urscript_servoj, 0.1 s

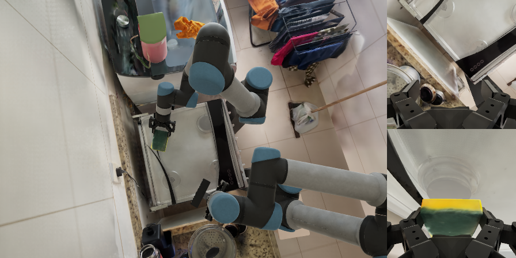R joints -204 -57 134 -170 -51 91, 508 -135 -41, 29 56 -78, -91 41 -4, 72. L joints -204 -116 115 -89 -90 17, 335 226 313, 0 0 -100, -66 -75 0, 85. Camera 396 131 1273, -5 -19 -98, -97 23 0
servoj([-3.5525, -0.9956, 2.3427, -2.9709, -0.8897, 1.5944]) # right
rq_move(39) # right
servoj([-3.5660, -2.0190, 2.0090, -1.5598, -1.5710, 0.2997]) # left
rq_move(0) # left

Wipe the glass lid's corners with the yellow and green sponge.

servoj([-3.6076, -1.0134, 2.3341, -2.9041, -0.8922, 1.5252]) # right
rq_move(158) # right
